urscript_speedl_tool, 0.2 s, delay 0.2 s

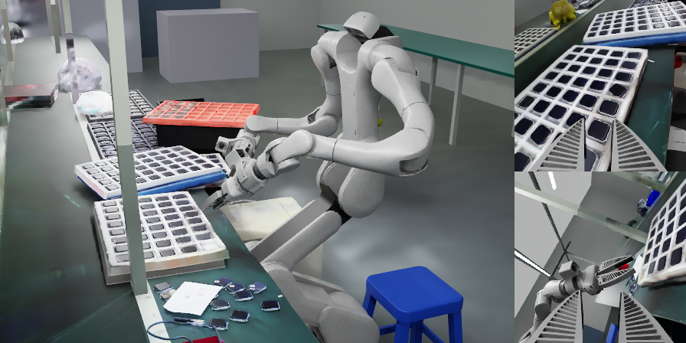R -73 665 1868, -10 -4 -99, -35 94 0, 54. L -141 726 1686, -62 64 45, 69 19 69, 38. Camera 861, 0 34 94, 100 0 0

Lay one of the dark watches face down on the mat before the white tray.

speedl(in_tool([-0.035, 0.009, 0.064, 0.56, -0.11, 0.83]), a=5) # right
rq_move(140) # right
speedl(in_tool([-0.008, -0.007, 0.067, -0.47, -0.19, 0.19]), a=5) # left
rq_move(172) # left
